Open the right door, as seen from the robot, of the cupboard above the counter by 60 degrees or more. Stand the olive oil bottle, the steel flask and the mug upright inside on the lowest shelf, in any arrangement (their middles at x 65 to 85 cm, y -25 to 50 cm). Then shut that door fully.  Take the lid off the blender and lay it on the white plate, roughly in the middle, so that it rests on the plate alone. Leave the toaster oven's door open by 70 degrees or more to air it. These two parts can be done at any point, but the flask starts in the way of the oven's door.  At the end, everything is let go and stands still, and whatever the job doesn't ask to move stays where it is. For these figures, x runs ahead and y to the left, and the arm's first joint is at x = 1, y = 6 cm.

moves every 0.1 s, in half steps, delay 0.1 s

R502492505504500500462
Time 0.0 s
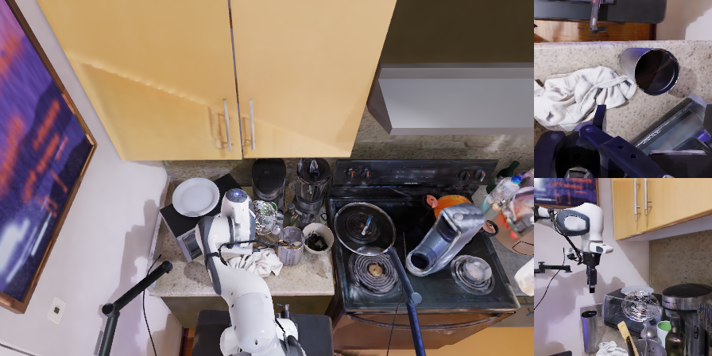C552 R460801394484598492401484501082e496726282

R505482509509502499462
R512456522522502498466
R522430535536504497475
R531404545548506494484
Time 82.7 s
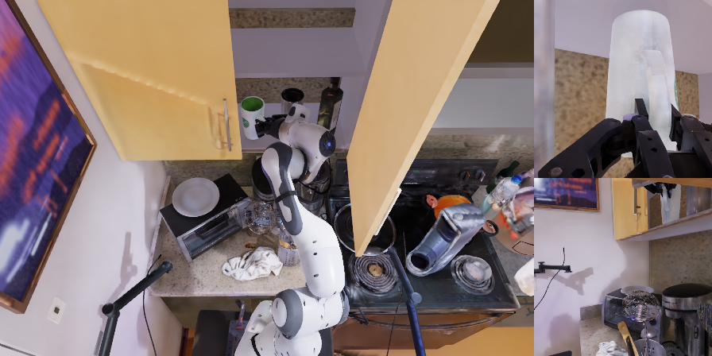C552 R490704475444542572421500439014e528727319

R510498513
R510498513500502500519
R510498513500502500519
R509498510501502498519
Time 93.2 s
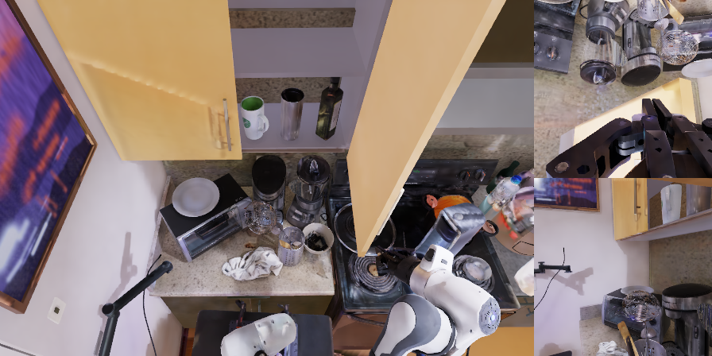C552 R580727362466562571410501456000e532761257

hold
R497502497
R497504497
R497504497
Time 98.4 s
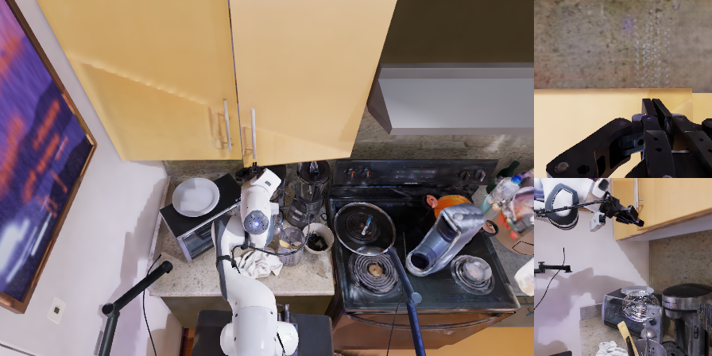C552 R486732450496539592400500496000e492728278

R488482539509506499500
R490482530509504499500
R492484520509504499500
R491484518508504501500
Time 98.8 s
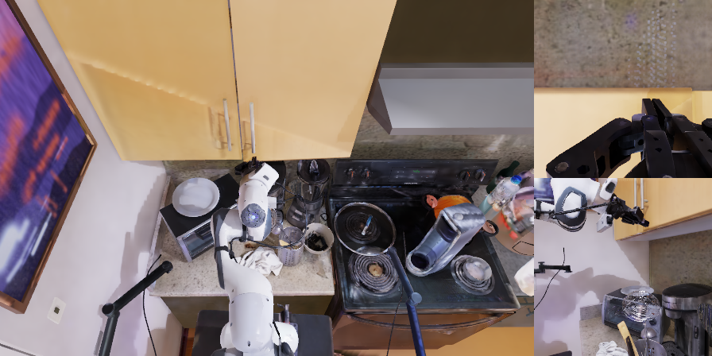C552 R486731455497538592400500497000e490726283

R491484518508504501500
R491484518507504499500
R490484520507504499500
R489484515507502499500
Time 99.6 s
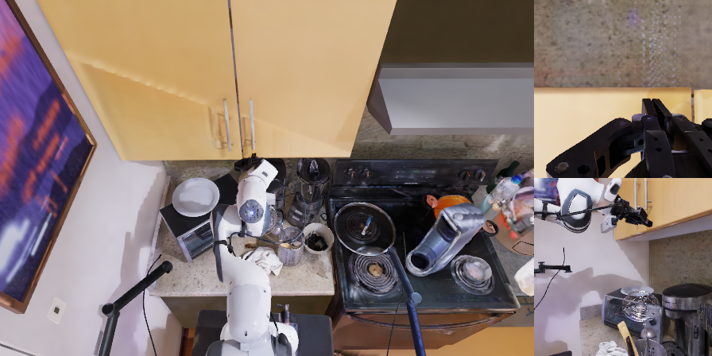C552 R486731458499538593400499499000e488724286

R491484501507502499500
R491484501507500499500
R493488501
R496494500
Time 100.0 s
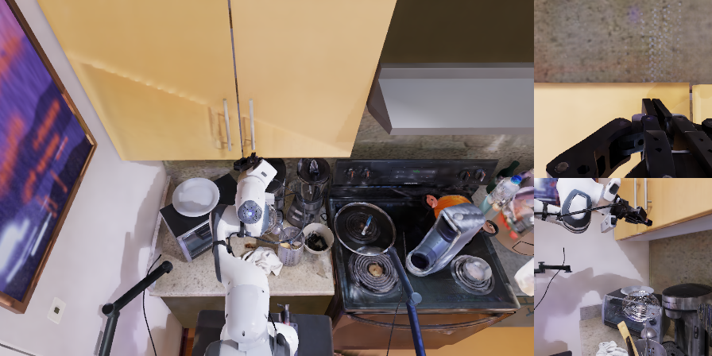C552 R485729458499535594400500499000e488724286

hold
hold
R500504500
R500504500
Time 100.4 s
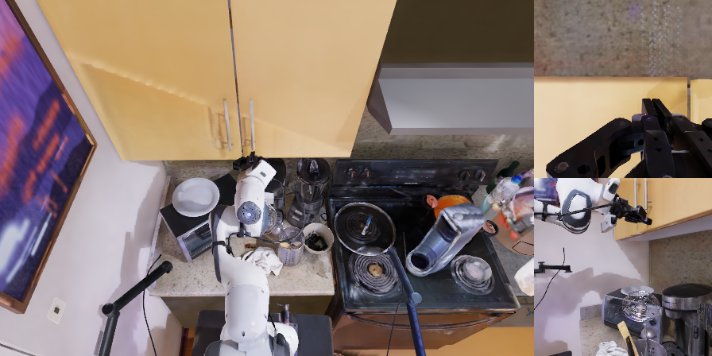C552 R485729458499534594400500499000e488725285

R500504500
R500504500
R500504500
R500504500
R500504500
R500504500
R500506494
R501506487
R504514458
R509522430
R511526409
R531536413497498501500
R550546426496498500500
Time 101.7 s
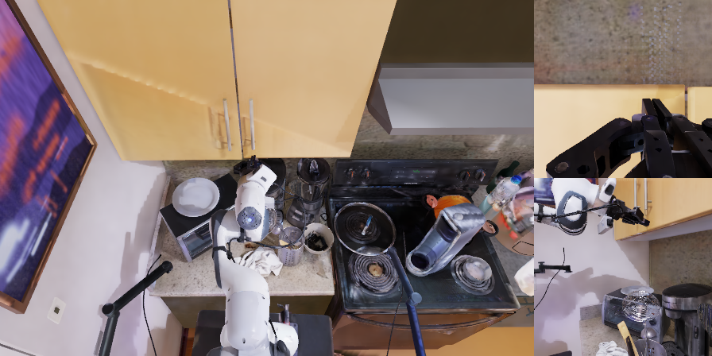C552 R486731452499534594400500499000e489726281

R568558457492496499500
R577564482490496498500
R575564501490494498500
R573562511492494499540
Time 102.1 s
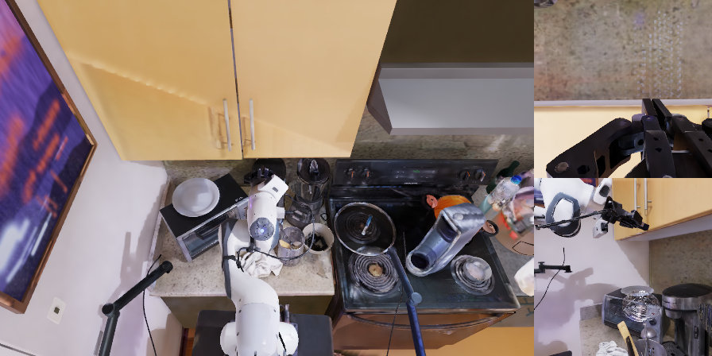C552 R497739448499537593400499500000e494728277

R570560518492492499540
R569558522494492500540
R568556524494492498540
R570554525494494498540
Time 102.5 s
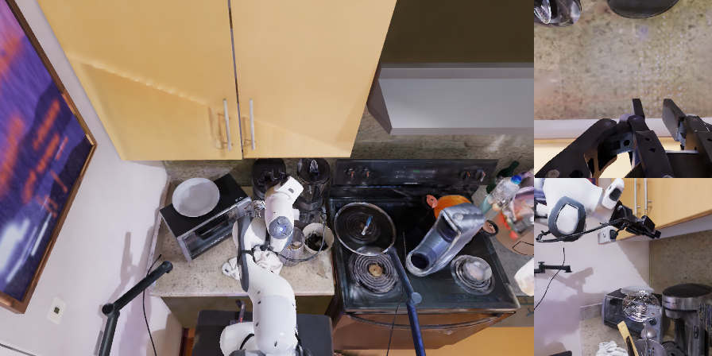C552 R510749452498541591400499498033e503727282

R570552525496494498531
R571550527496494498522
R572546530496494498514
R571544532496494498506
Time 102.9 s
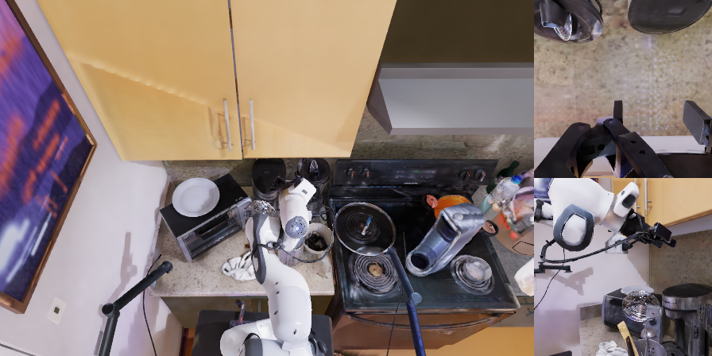C552 R521757455497543590400499497060e510726286

R571542533496494498500
R572544534494494500500
R571544533494496500500
R572544534494496500500
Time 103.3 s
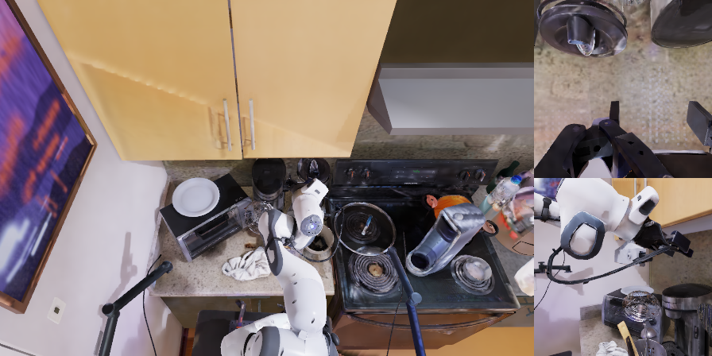C552 R532764459497546589400500497060e517726292

R572544536491496501500
R566542534493494501500
R547532528493494501500
R538528524495494502500
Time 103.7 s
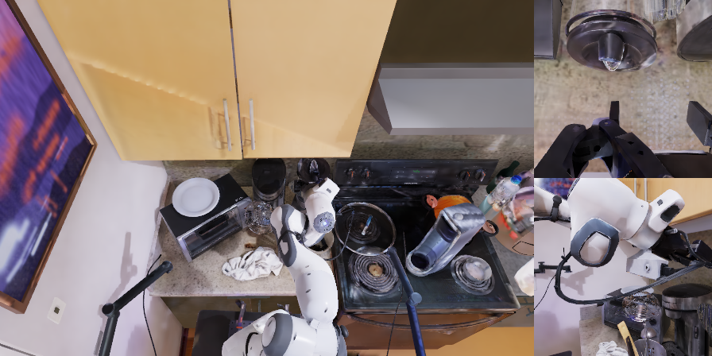C552 R544771464498548588400502497060e523727299

R531524519494494504500
R527524518494494504500
R526522515494494504500
R521520513494494504500
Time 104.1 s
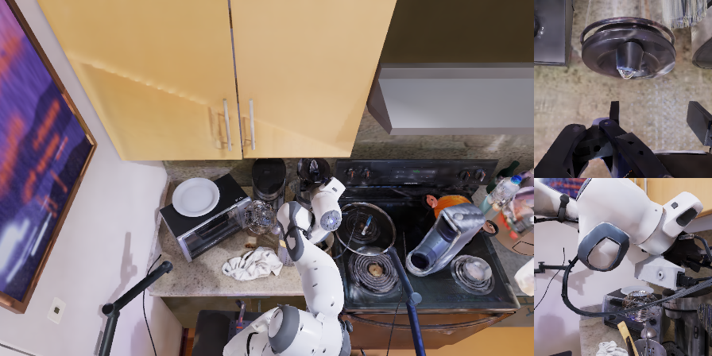C552 R548774466499549587400502497060e526727302

R514518512494494504500
R511516511495494507500
R509516510495494507500
R510516508495492507500
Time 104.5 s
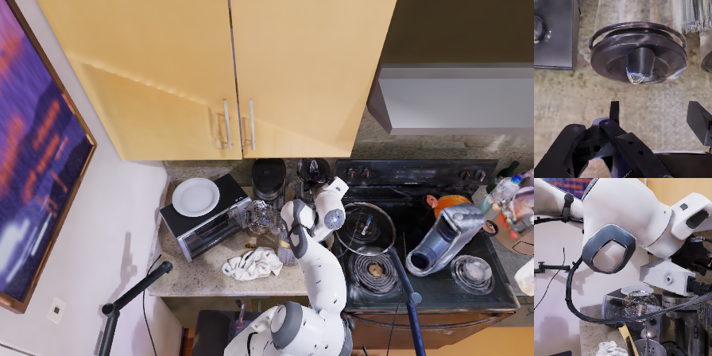C552 R552776467499550587400502497060e527728304

R510516508496492505500
R504514506496494505500
R498510504496494505500
R495508502496494505500
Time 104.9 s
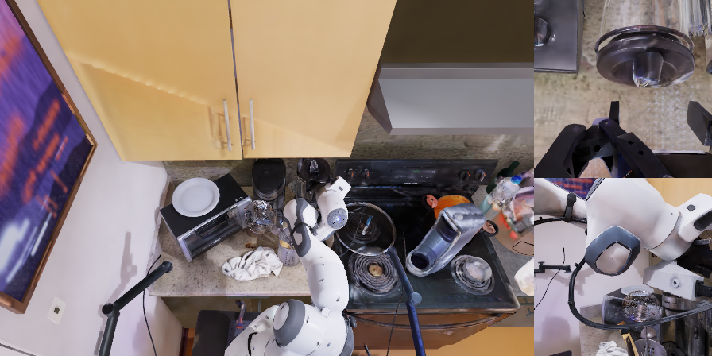C552 R553777468499550586400503497060e528728305

R493508501496494505500
R493508501496494505500
R493508501497494507500
R495504502498494506500
hold
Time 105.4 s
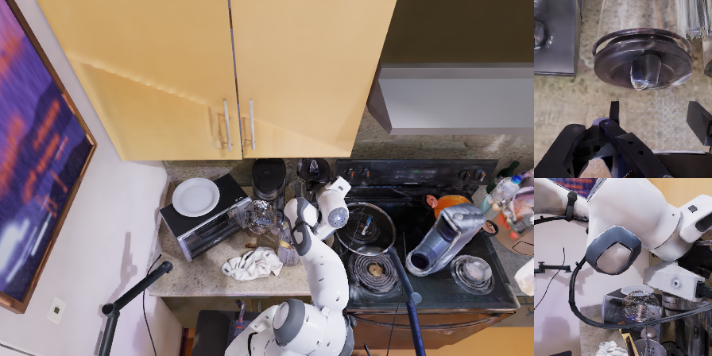C552 R553778468496552585400501495060e529728305

hold
hold
hold
hold
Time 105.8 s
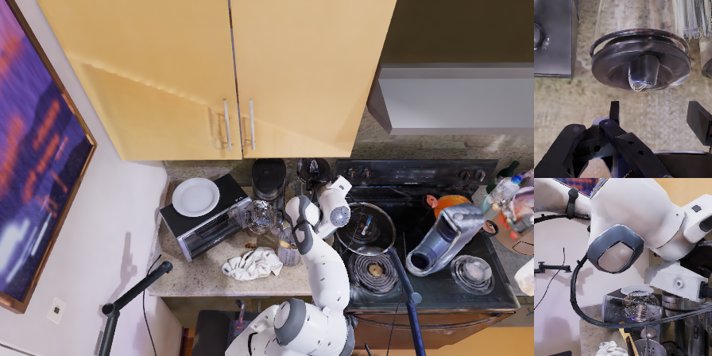C552 R553778468495552585400500494060e529728305

hold
hold
hold
hold
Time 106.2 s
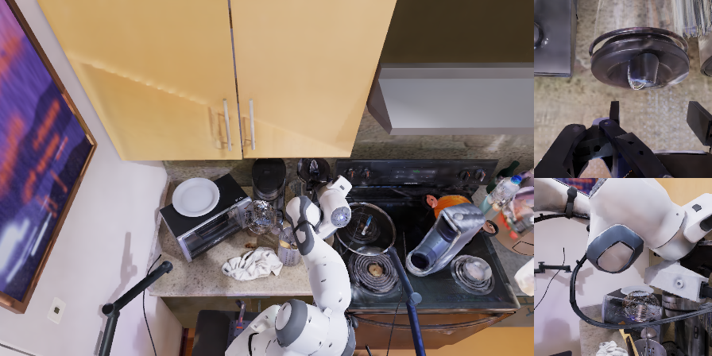C552 R553777468494552586400500494060e530729306

R499504497
R499516513504500500500
R499526528509500499500
R499540549513502501500
R499546566517502501500
R497548576519502501500
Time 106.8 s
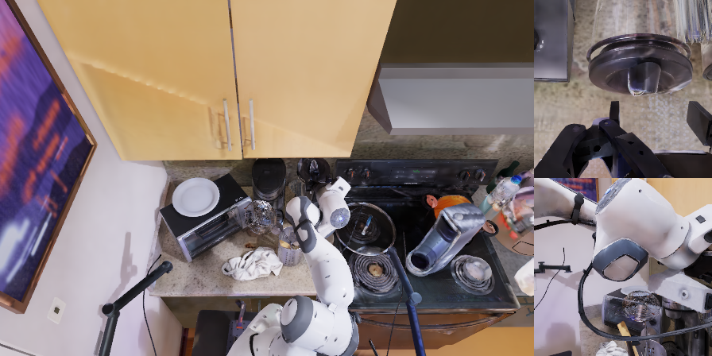C552 R552784473494549587400500493060e535731311

R498544584517502501500
R501538587514502502500
R508520570511502500500
R512500548509504499500
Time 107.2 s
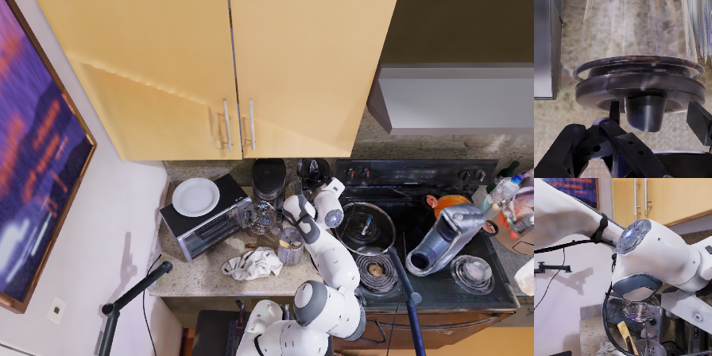C552 R550793484493544589400499493060e542736322

R513492525506504500500
R516492509
R514492502
R514492502
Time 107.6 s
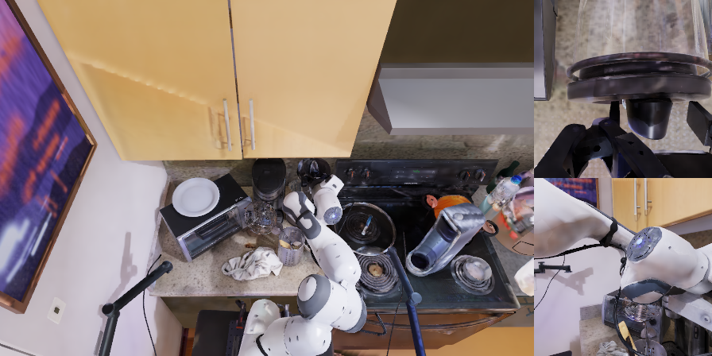C552 R550793487493543590400499493060e544738326

R514492502
R512492503503504499460
R507492503503502499460
R503492503501500498460
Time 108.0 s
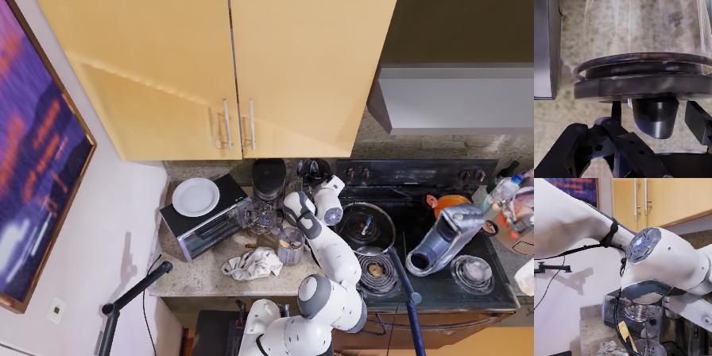C552 R552792487494542590400499494044e545739326

R498494504501500498460
R497496503501500498461
R502498501500500500466
R500496500500500500466
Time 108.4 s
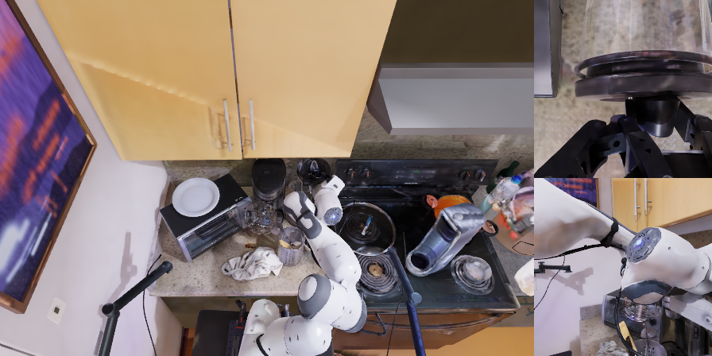C552 R552792487494542590400500494034e545738326

R500496500500500500466
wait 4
R500472500
R500446500
R482420497500498500490
R464406494498494499490
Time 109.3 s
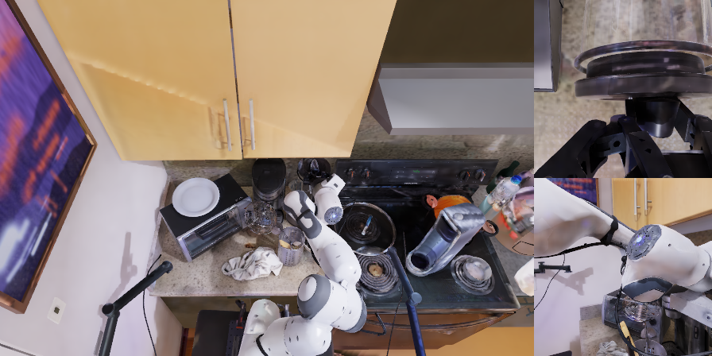C552 R551785488494540591400500493034e543737325

R435434489496492500490
R414470482494490500490
R405502478491490501490
R400520474491490501490
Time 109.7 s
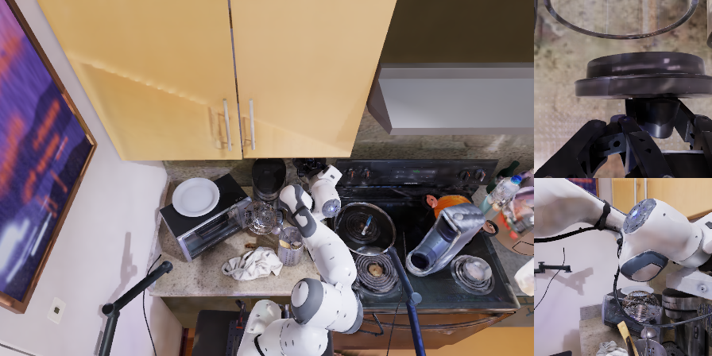C552 R541776489489539592401501488034e539734323

R399526471491490501490
R404524471493490501490
R404522471494490500490
R406522470496492500490
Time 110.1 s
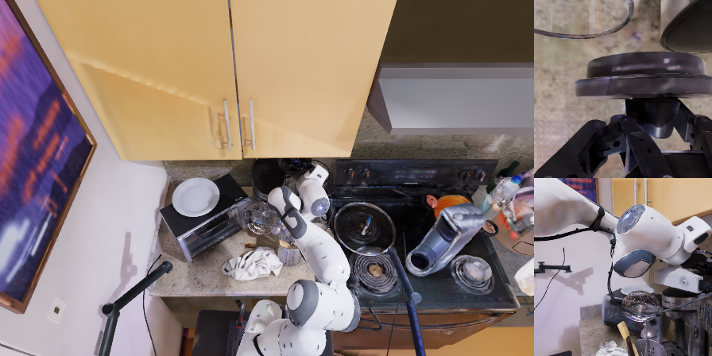C552 R524777487481540590402500480034e537732322

R406520470496492500490
R406520472496494500490
R406520472496494500490
R409520473496494498490
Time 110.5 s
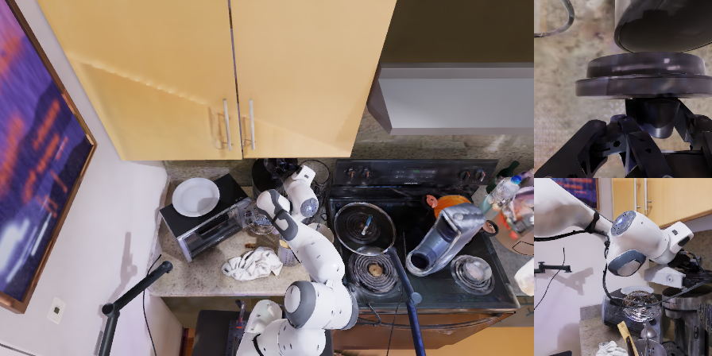C552 R509777485476541588404500474034e535731322

R407520474496496498490
R406520476498496499490
R405520478497496501490
R403520479497494501490
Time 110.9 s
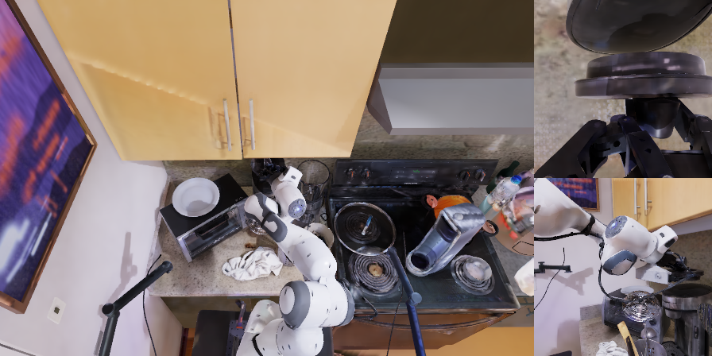C552 R496778483473541587405500470034e532729323

R403518479497494501490
R403518479
R403518479497496501490
R403520479
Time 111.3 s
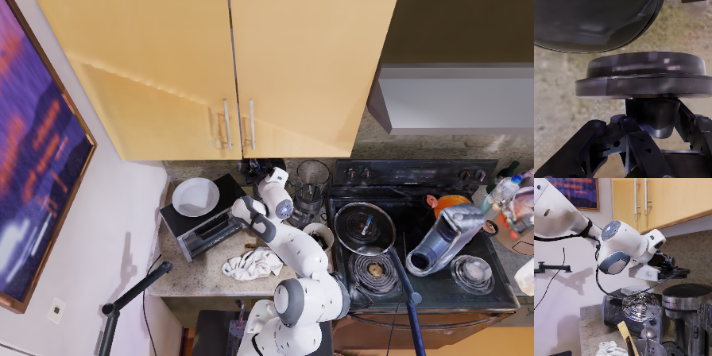C552 R482778481468541586406500465034e528728326

R404520480498498499490
R406520481498498499490
R404522482498496499490
R406522481
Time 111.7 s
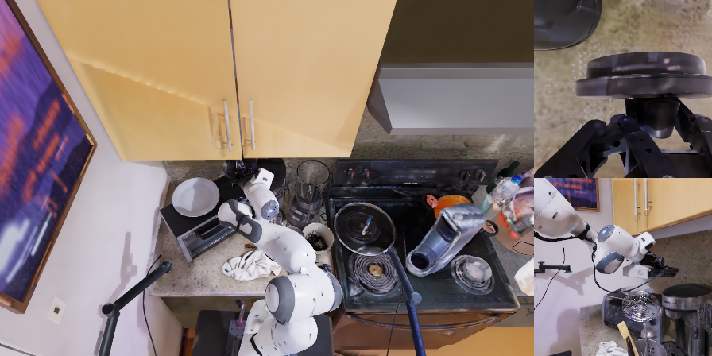C552 R467779479465541584408500462034e522726329

R406526481497496501490
R409528480497496501490
R411532480497494501490
R413538481498492499490
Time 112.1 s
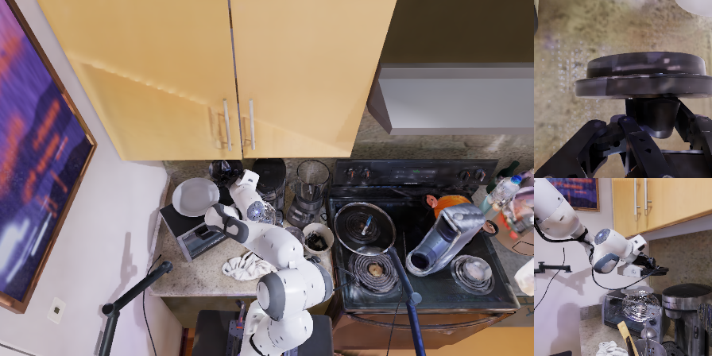C552 R451780477461541583409500457034e517724333

R415542480498490499490
R417542481498490499490
R419546482497486501490
R420550480499484502490e504518554
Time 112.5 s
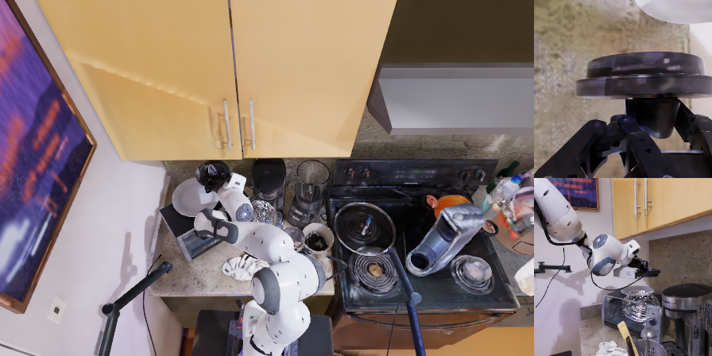C552 R436786474456542579413500451034e513725339

R421550481499482502490
R426554480501478503490
R434552481502476501490
R448550485501478503490
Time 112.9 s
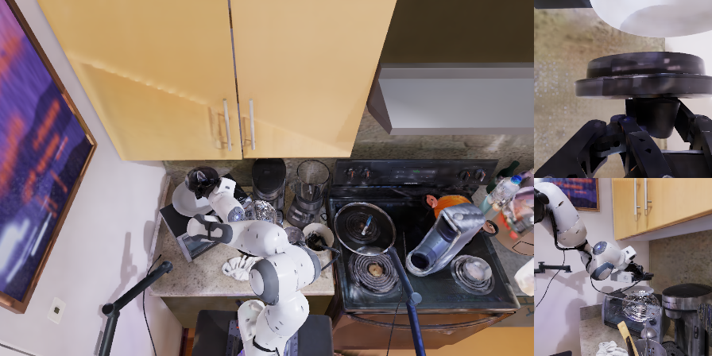C552 R425794472449543575417501444034e513727346

R458542487501480503490
R468532489500484504490
R476528490503486503490
R483524493503490503490
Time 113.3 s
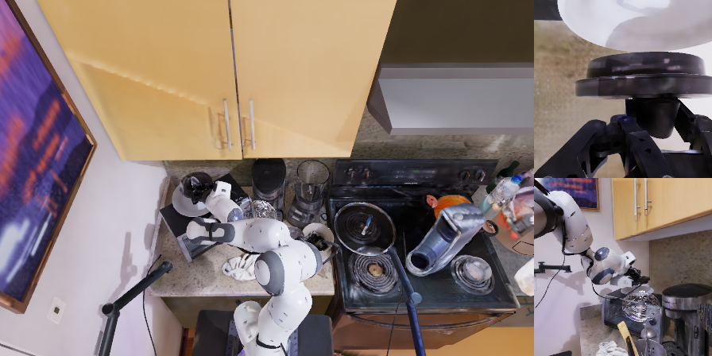C552 R421799470445544571421500438034e515731352

R489522495503492503490
R490522494503494503490
R492520494503494503490
R490520494503494503490
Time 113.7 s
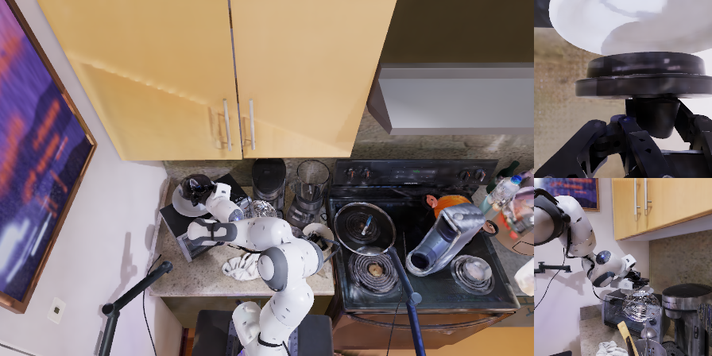C552 R420802470444543570422500437034e517733355

R490520494503494503490
R492516492503494503490
R494510493
R496506494
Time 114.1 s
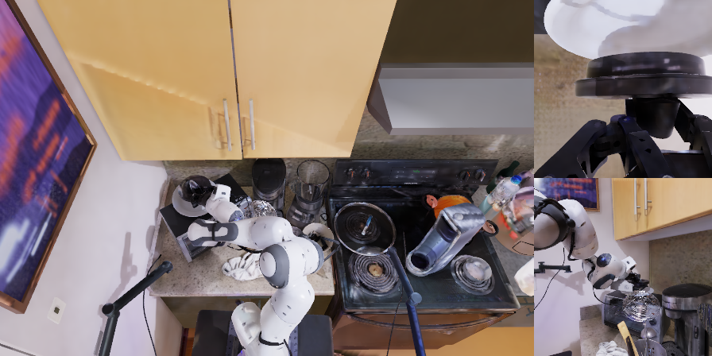C552 R419804470442543569423499436034e518735357

R496502494
R496502494
R496502494
R499504493
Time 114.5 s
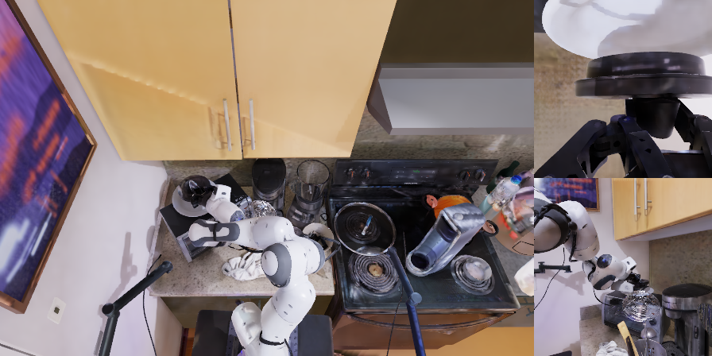C552 R419804470441542569424500435034e519736358

R499504493
R500504496
hold
hold
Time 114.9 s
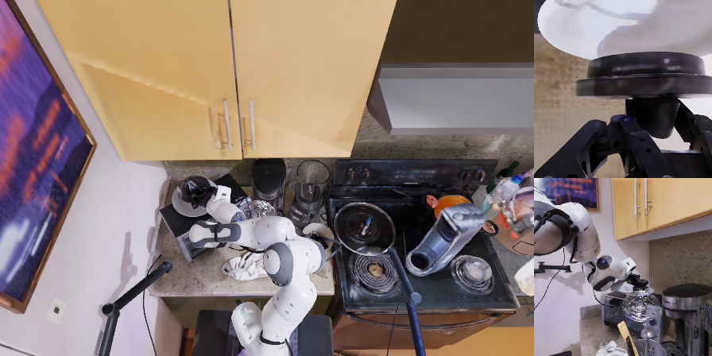C552 R418805470440541569424499435034e520737359

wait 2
R500512500
R500524500
R498540499
R496550498
R496550498
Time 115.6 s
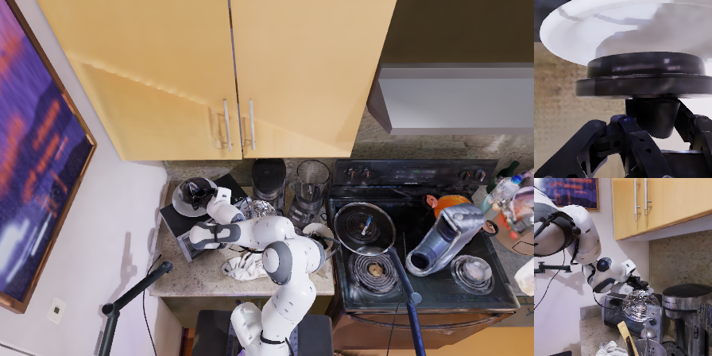C552 R419809469441542569424500436034e519738361

R496546500
R497528501
R497514503
R498504504
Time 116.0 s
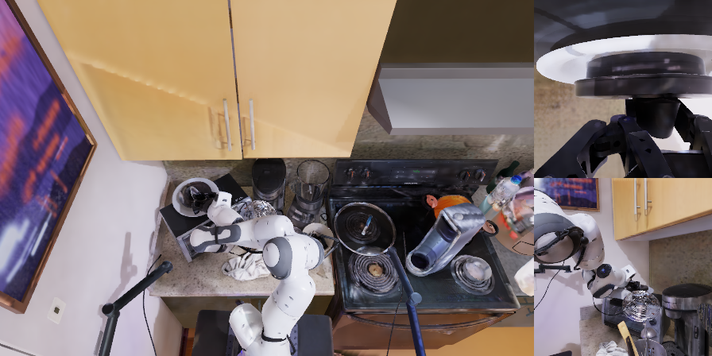C552 R419815469441542569424499435034e520741364

hold
R498498504503500499518
R498498504503500499518
R498498504501500498518
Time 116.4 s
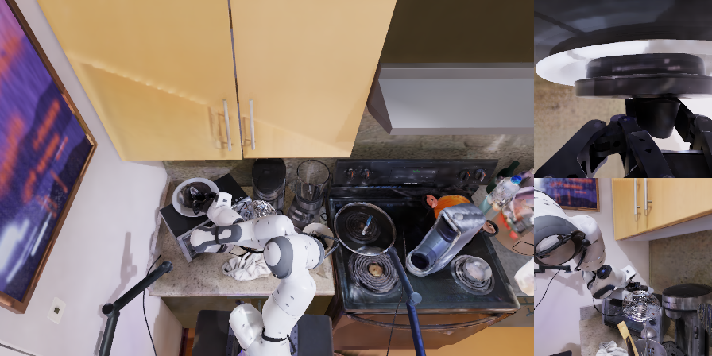C552 R418815469441542569424499435040e520741365

R499500502501500498512
hold
R501502503
R501502503
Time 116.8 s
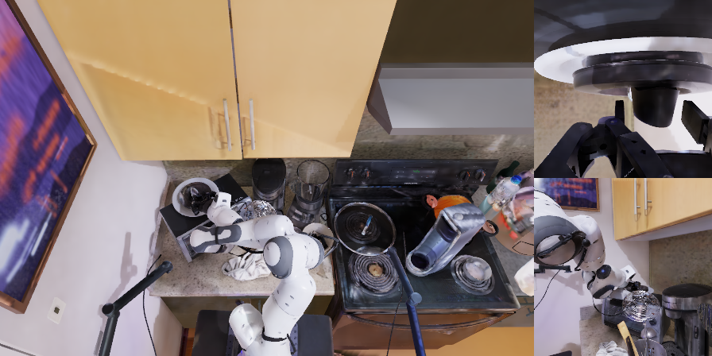C552 R418815469441542569424500435052e520741365

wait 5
R507490494
R514480486
R527456470496500498500
R541438454494500498500
